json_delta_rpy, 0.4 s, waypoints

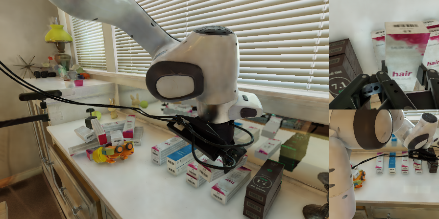R 610 -239 103, 30 8 -95, 10 99 11, 44. Camera 215 -469 388, 63 72 -28, 75 -66 -2

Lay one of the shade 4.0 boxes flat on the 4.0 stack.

{"arm": {"position": {"x": 28.9, "y": -11.5, "z": -28.3}, "rotation": {"roll": -7.3, "pitch": -4.5, "yaw": 7.3}, "grip": 0.05}}
